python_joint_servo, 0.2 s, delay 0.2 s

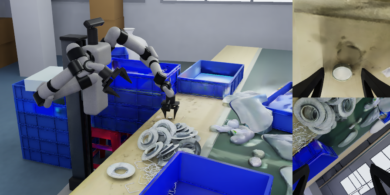R joints 47 57 103 -142 7 -46 -71, 317 -314 311, 77 12 -63, 36 74 57, 89. L joints -49 37 -68 -104 -12 59 -62, 426 109 13, 0 -1 -100, -100 -6 0, 52. Camera 921 -1651 801, -32 88 -34, 94 35 0
right.servo_j([0.818, 0.990, 1.795, -2.470, 0.114, -0.795, -1.237])
right.gripper.move(0.089)
left.servo_j([-0.847, 0.645, -1.195, -1.823, -0.213, 1.030, -1.075])
left.gripper.move(0.052)

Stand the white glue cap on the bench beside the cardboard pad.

right.servo_j([0.782, 0.874, 1.466, -2.415, 0.038, -0.654, -1.113])
left.servo_j([-0.847, 0.642, -1.195, -1.820, -0.213, 1.030, -1.075])
left.gripper.move(0.019)
